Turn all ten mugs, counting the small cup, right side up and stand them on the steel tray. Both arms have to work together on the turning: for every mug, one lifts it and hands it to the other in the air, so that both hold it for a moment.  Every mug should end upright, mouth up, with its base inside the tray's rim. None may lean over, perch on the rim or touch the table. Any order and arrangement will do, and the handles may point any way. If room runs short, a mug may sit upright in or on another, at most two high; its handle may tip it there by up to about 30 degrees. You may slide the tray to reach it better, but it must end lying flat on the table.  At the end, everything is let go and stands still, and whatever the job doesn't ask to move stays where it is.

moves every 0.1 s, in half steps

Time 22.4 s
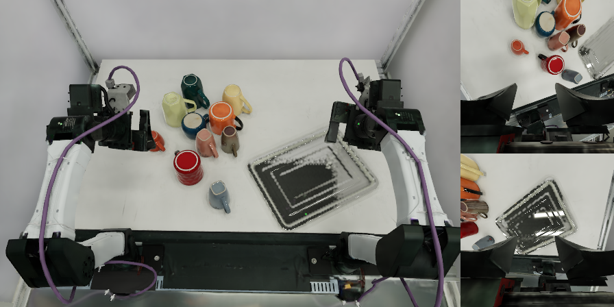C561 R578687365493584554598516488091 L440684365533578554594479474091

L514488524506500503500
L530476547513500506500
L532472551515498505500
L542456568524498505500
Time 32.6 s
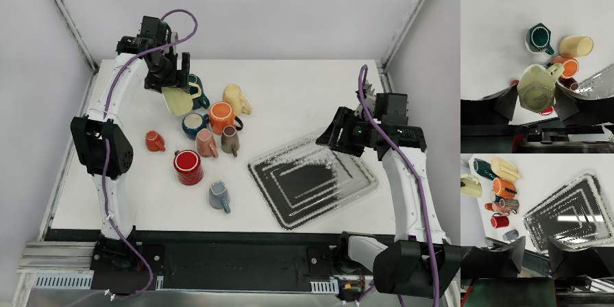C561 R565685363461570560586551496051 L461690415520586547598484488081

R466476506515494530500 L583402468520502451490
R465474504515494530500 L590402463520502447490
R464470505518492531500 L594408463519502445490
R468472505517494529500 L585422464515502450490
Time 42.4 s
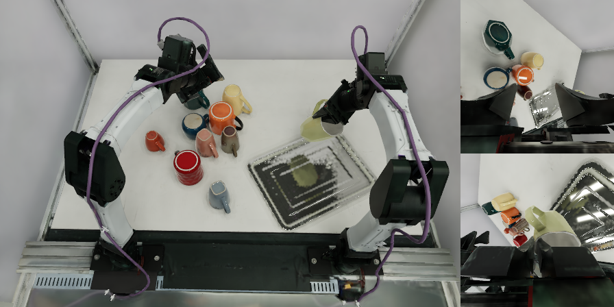C561 R564689388471585545568551448007 L486682415527566570583447518092

R553546495460508456494 L435594540478480573500
R553548495458508455494 L434590538478480573500
R554548494458510455494 L432590535478480573500
R552550490457510458494 L431590529478480573500
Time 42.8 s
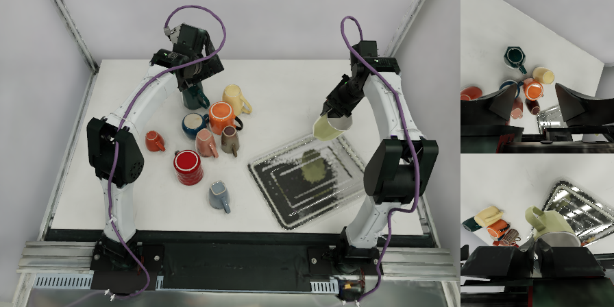C561 R572693393490594534573530439007 L481685427503568573591468526092

R549548485460510459494 L432590519478480569500
R542542477464510466494 L437586507475484561500
R534534475469508472494 L443584498476486549500
R526528473473506478494 L449580493478490541500
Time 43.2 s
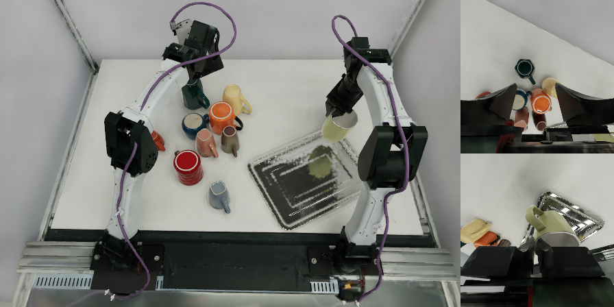C561 R578698396505597525574513434007 L476688434485566573593484533092

R520522474478504483494 L456578489478492534500
R515520475480504486494 L461576488479492528500
R514520476480504489494 L464576491480492526500
R512518477480504489494 L466574494482494525500
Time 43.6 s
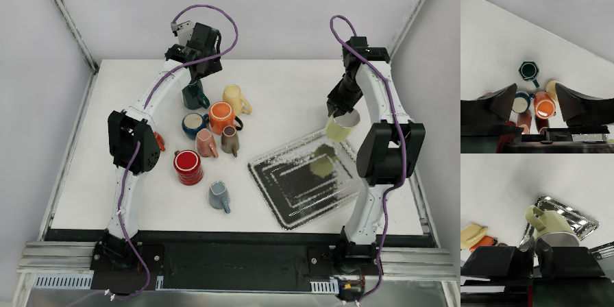C561 R579700397509597523573509433007 L474691435479566572593490535092

R512520477481504488494 L468570498481494523500
R513520474481504488494 L469566499483494522500
R511518471480502489494 L472562496483494519500
R508516470481502491494 L473562486482496520500
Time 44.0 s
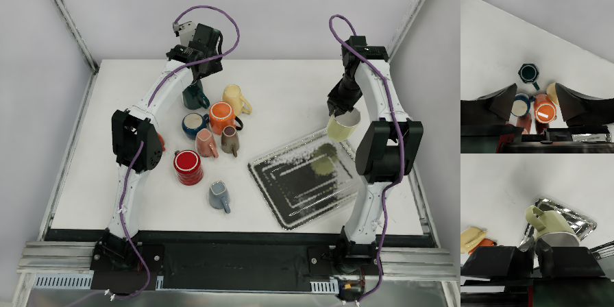C561 R581700398512597522573506432007 L474692436478565573593492536092

R506516471482502492494 L475560485481496518500
R504514467482502492494 L476560484481496518500
R504514467483502494494 L476560484481496518500
R504514467483502494494 L475560482481496518500
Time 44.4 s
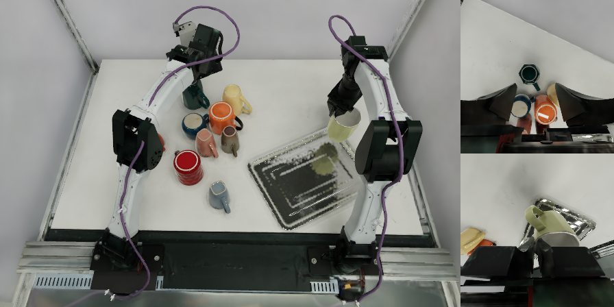C561 R581701398512597521573505432007 L474693437477565573593493537092

R503512470484502493494 L477556481481498516500
R502510476488500495494 L482540481484498512500
R502506483492500498494 L485524483489498509500
R501504490 L489518485491498505500
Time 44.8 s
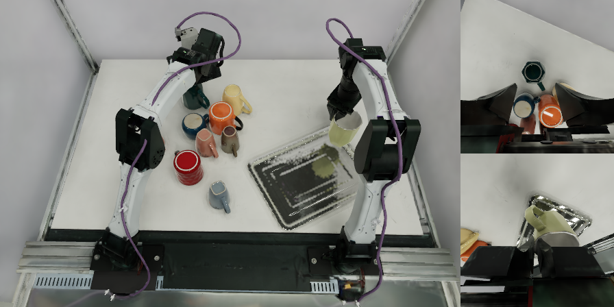C561 R581702395515598515573499431007 L472698435472567568593501538092

R501502495 L493512492
L497510495
L499508498
L500506500
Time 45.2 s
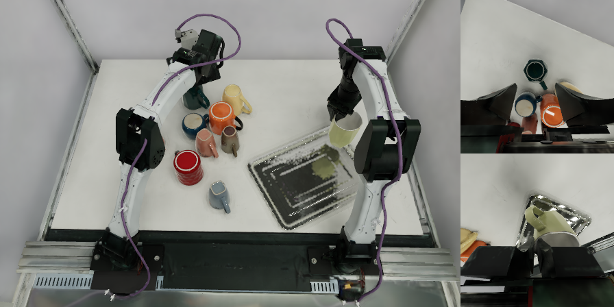C561 R581702394515598514573499431007 L471700434471568567592503538092

hold
hold
hold
R497510502502486503494 L494510510502502496500
R492518502504472507494 L490520518506502494500
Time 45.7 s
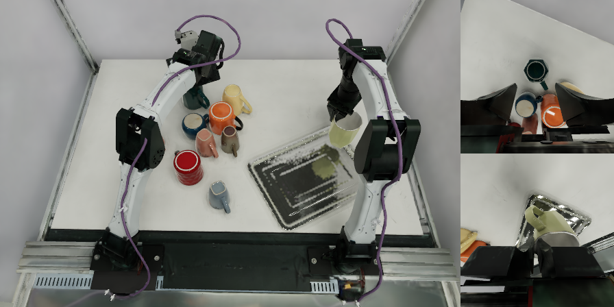C561 R581703394515598514574498432007 L470702434470569566592504538092

R490530503504468507494 L487544526504502495500
R487528505505468509494 L494546534508504493500
R490512511510474508494 L508522537511506491500
R494506513510484506494 L515532538509508492500
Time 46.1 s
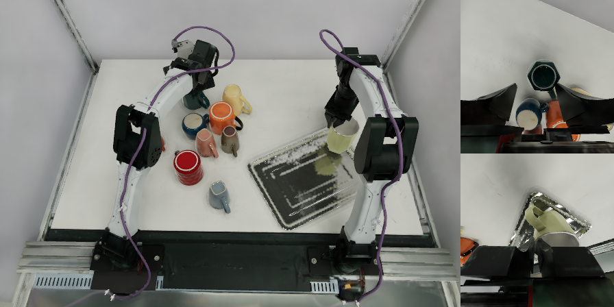C561 R580709393511599512581498441007 L465711436468570564592506540092

R497506511508490502494 L515540538509508492500
R498506508507494500494 L510548536507506491500
R499506505507496500494 L506552534505506493500
R499508505507496500494 L505544532504504495500
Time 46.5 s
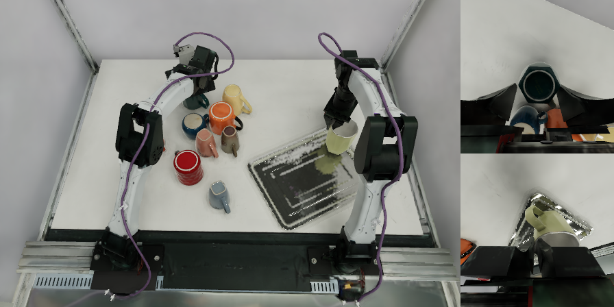C561 R580712393511599512582498442007 L465719439469569565592505539092

R499506505507496500494 L506532529504504495500
R499496505507496500494 L511508519504504495500
R499492503505496501494 L516488511507504496500
R500492504505496501494 L517474509509504495460
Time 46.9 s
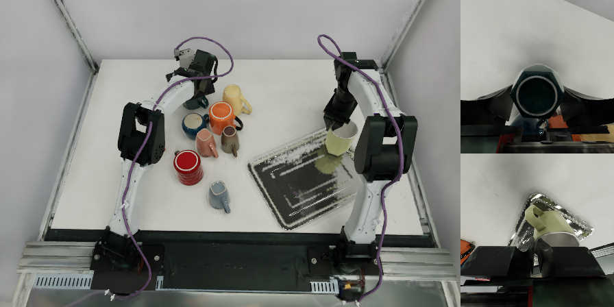C561 R580713393511599512582498442007 L465724440469570564592505539086

R500492504505496501494 L515474510509504495460
R498492504505496501494 L512474509507504496460
R498492504505496501494 L512474509507504496460
R498492504505496501494 L515474510507504496460
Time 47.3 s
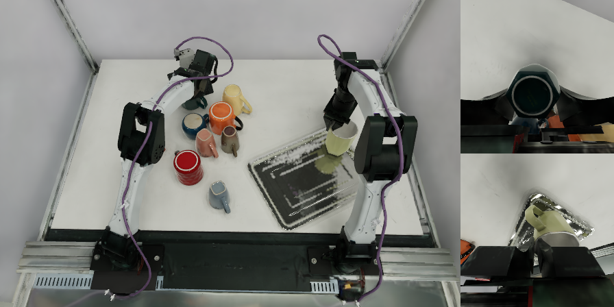C561 R580713393511599512582498442007 L465724440469570564592505539080

R498492504505496501494 L515474510507504496460
R498492504505496501514 L512474509507504496490
R498492504505498501513 L511476510507502496490
R498492504505498501512 L508476509507502496490
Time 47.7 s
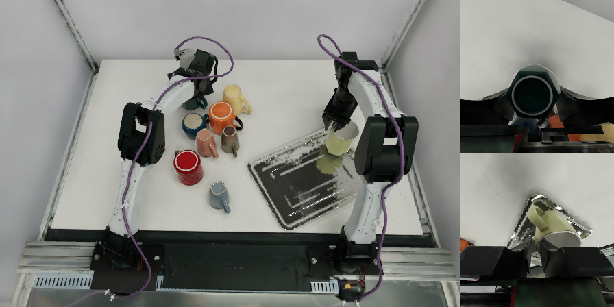C561 R581712393511598514583499444019 L465724440469570564592505539080

R498496504 L508476509506502494490
L508476509506502494490
R497504502 L508476509507500496490
R498476492494500501500 L504446502503500498490
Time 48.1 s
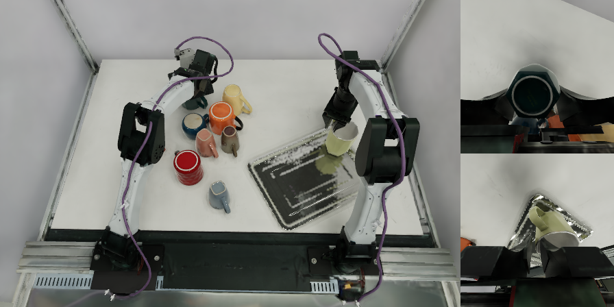C561 R581711393511598516583500444019 L465724441470570565592505538080

R498446485491502501500 L501416497501500497490
R478406485496500514531 L504378507510500485490
R458380488505498525531 L505356516521500472490
R436406486510494536522 L509370511526504461490
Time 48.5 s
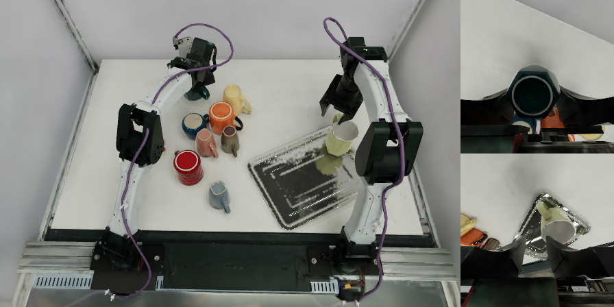C561 R578698395505598521583507445050 L468711442477569568594496535080

R422432486512492544500 L512380509531504454490
R414446483514492547500 L515392505533506450490
R410454485516490551500 L525404506537508448490
R407458487516490551500 L535410500539514447490
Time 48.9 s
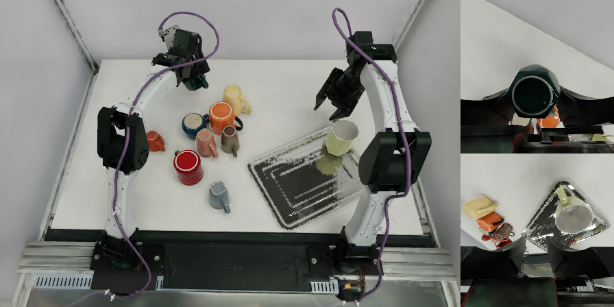C561 R568690392485595529582528450050 L468697440493564576592475530080

R403456492517488553500 L544408495542516445490
R402450495518488554500 L551402484545520443490
R402448495518488554500 L555390479549522441490
R405444496519486556500 L559384470549524441490
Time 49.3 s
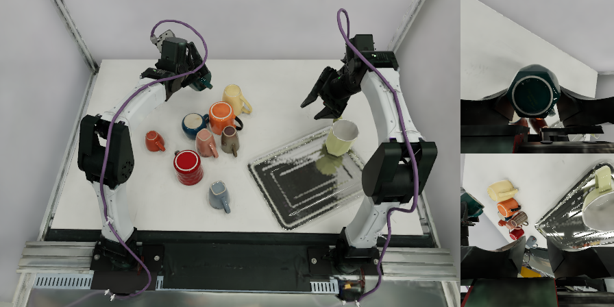C561 R557683390462586535576550458050 L473691434512555583586453518080

R405440496519486556500 L562382464550526443490
R427454501515490542500 L549400481543520454490
R429452502514490543500 L548406472540522453490
R427448501515488545500 L549408464542522452490
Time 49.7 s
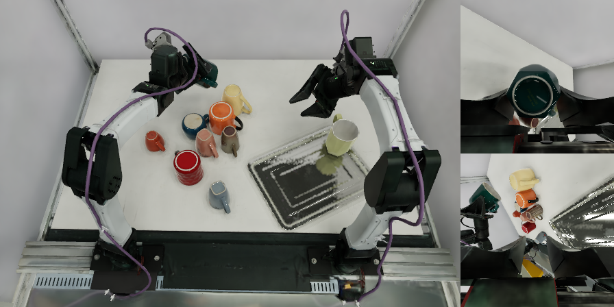C561 R547677389445574539566567467050 L478683428529539587577436503080

R440458500511490538500 L541426467534520459490
R434452499513488541500 L541418455535522456490
R428442500515486545500 L539404452541524451490
R421436495516484551500 L538404431541528443490
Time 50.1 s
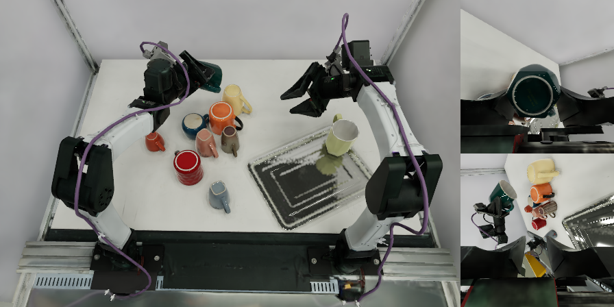C561 R539672388432561540555579474050 L482680420541526587566425492080

R415426494518480554500 L535400421542530441490
R417420493520478553500 L536394419542532441490
R422416493521476555500 L535390414542534441490
R441434495515482542500 L527402435535528454490
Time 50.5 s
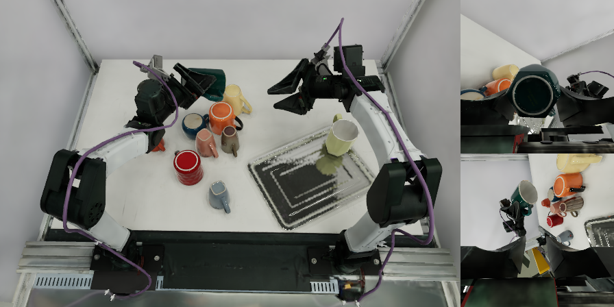C561 R529664387417541539538591485050 L485674408555507584546414477080

R445436493514480540500 L524406430534528455490
R447434492513480539500 L521412425534530455490
R453442491513480534500 L519426429528526460490
R454448490512480532500 L517432430527526463490
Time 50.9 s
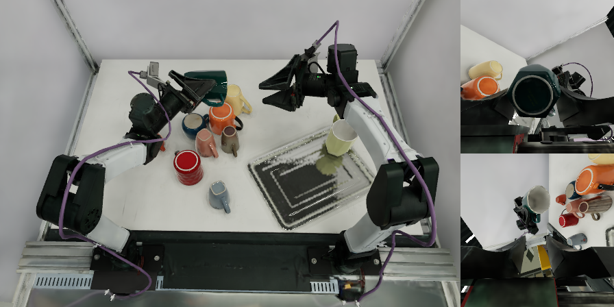C561 R523659386410527535525596491050 L487668401562492578531411466080

R461454493510482529500 L514432434526524466490
R464460493509484527500 L514434434525524467490
R466468494507484524500 L515442438522522471490
R473476497504486519500 L513446446520520474490
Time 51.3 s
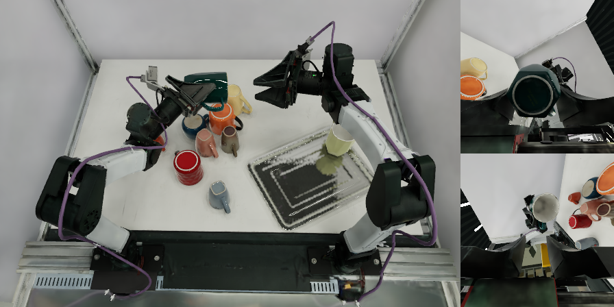C561 R518653385405513530513599498050 L489662393567479571516411458080

R477480500501488518500 L508456454515516478490
R479486503499490514500 L504464463511512480490
R478494506496492514500 L501472467509510481490
R479498508495494512500 L501476469508510482490
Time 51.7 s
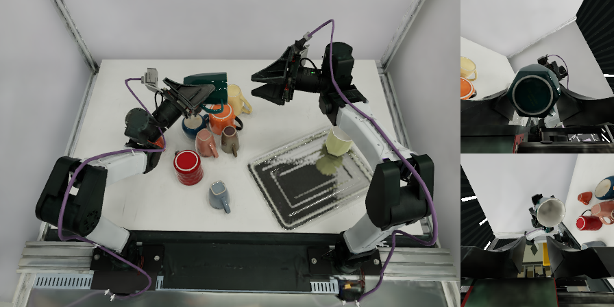C561 R516648384404505527506600502050 L489660390568472568509411455080

R478502510493494511500 L502478471508510482490
R481508511492494510500 L503480473507508484490
R485512514492496507500 L504484479506506487490
R489518513491496505500 L504490484506506490490
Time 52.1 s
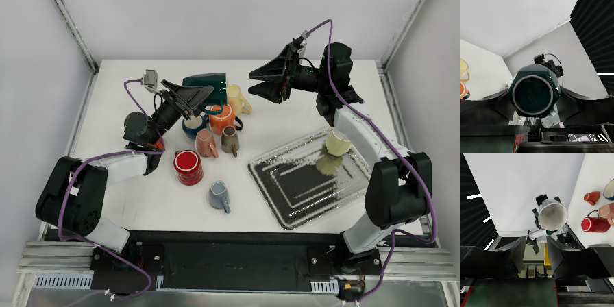C561 R514645384403501526501600502050 L490658388568468566504412453080

R491520512492496502500 L502492487504504491490
R491522512491496501500 L501494490502504492490
R489524513491498501500 L501498490502504492490
R491522512493498500500 L502498492501504495490
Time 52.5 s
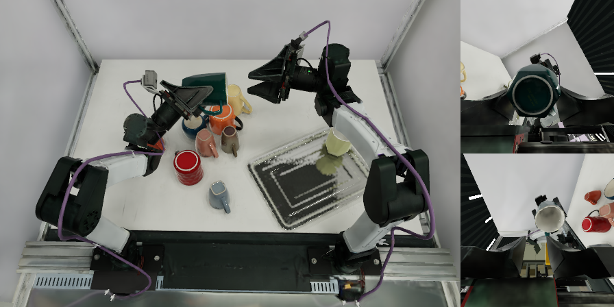C561 R514647385403501525501600500050 L489657387568466565502412452080

R494512506 L501500495
L502504499
R500496500 L501508502
L502510503
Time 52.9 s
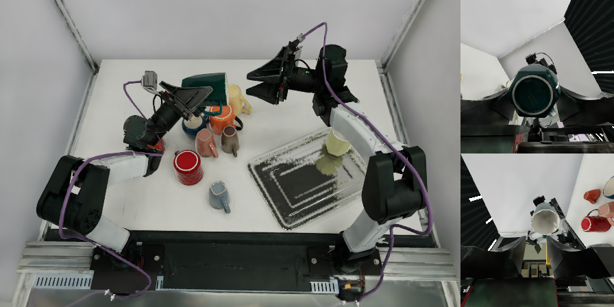C561 R513649385403501525501600499050 L490656386568464563499413451080

L502508503
hold
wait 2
R485498497496488493500
R468500498492474486500
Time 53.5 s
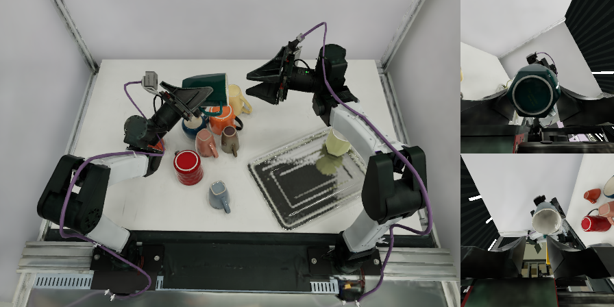C561 R512648385403502523502600498050 L490657386569464564500413451080

R451496503490464478500
R442498504488460475500
R438510504493474476500
R435520503496488481500
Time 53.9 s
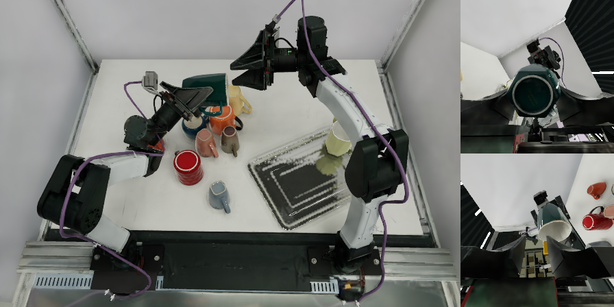C561 R502644388401510507510599500050 L490657386569464563500413451080

R434530495496496489500
R432524496498502492500
R442512497
R450500502502506499500
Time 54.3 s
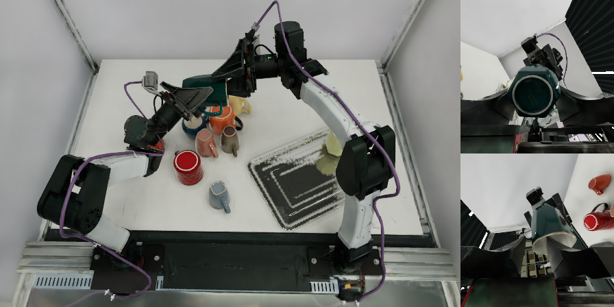C561 R492649385401515503515599498050 L490657386569465564500412452080

R477490504
R497488506504504502500
R507490508503502501460
R506490506503502501460
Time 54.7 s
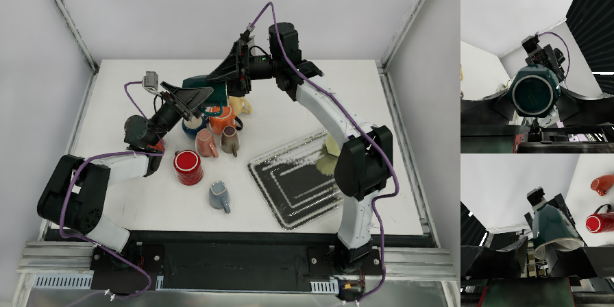C561 R489648385401515503515599498027 L490657386568465564500412452080

R505490504503502501462
R506490506505502501487
R506490506507502500489
R506490506507502500489
R506490506507502500489
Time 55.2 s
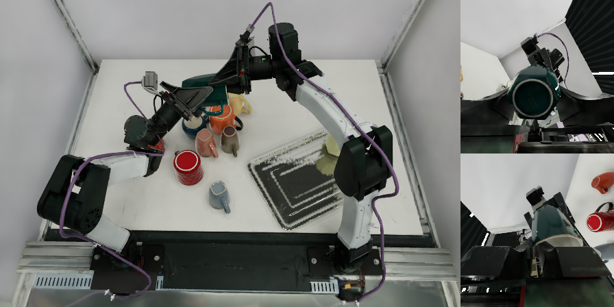C561 R489648384401515503515599497013 L490657386568465564500412452080

R504490507507502500490 L500500500500500500514
R504492507505502501490 L500500500500500500512
R504492507505502501490 L500500500500500500512
R504492502501500502491
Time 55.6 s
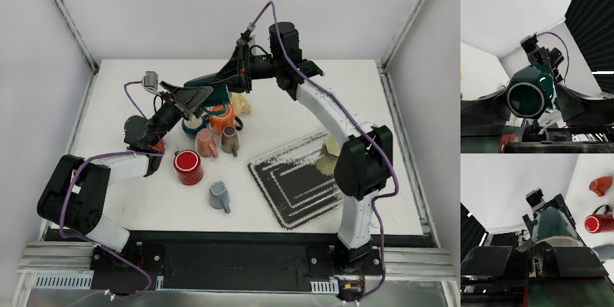C561 R489649385401515504515599499010 L490657386569464563499413451091

R502490499501500502491
R502490499501500502491
R502492499
R514490508498498501491 L494502497
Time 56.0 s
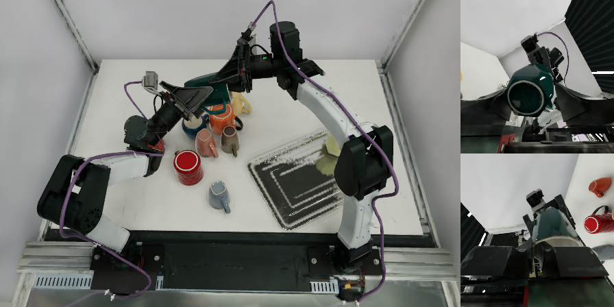C561 R490648386401515505515599500010 L490657386569464563500413451091

R527488519496496500491 L489502490
R542480529496494500491 L485504486502500499500
R550480531496494500491 L482506481
R562480515505498493491 L480526470490502511500
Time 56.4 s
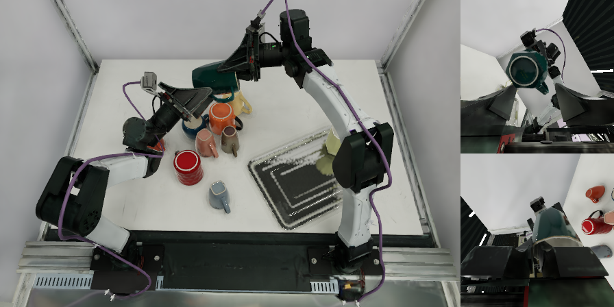C561 R496644393401514508515599502010 L489655384569463562499414449091

R572478492514502485491 L476548463475500521500
R558480473514500485491 L481552467473500525500
R558492457523498480491 L490560464465498535500
R561506446530500476491 L501578467456498544500
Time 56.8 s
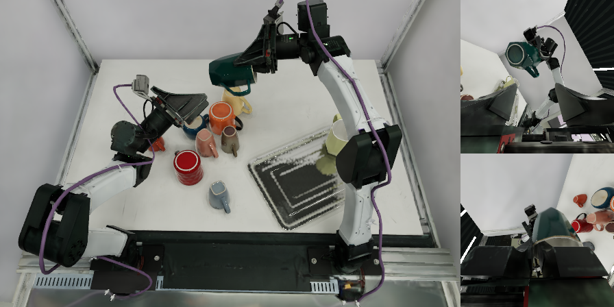C561 R506644395403522513523597510010 L486653377571470563505412452091

R569516432535498468491 L505596465448496554493
R576514420543496466491 L504600460446496557493
R558504424533494474491 L507594480453496546494
R553518420530488473491 L504598486454494548500
